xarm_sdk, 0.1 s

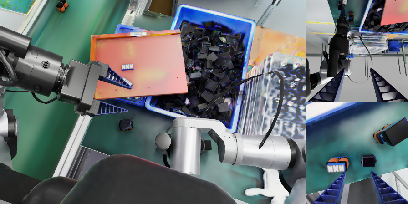R 231 -71 80, 10 -3 -99, -28 -96 0, 58. L 282 103 365, 14 -81 -57, 99 17 0, 57. Camera 143 -10 835, 30 10 -95, 30 -95 0
right.set_servo_cartesian([230.6, -70.6, 80.4, 179.9, -6.3, -16.3])
right.set_gripper_position(473)
left.set_servo_cartesian([282.0, 103.3, 364.9, -179.7, 55.1, 100.0])
left.set_gripper_position(467)

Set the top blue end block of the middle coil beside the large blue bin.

right.set_servo_cartesian([234.3, -65.3, 84.6, 180.0, -6.9, -16.2])
right.set_gripper_position(478)
left.set_servo_cartesian([281.9, 103.2, 365.0, -179.8, 55.1, 99.9])
left.set_gripper_position(470)
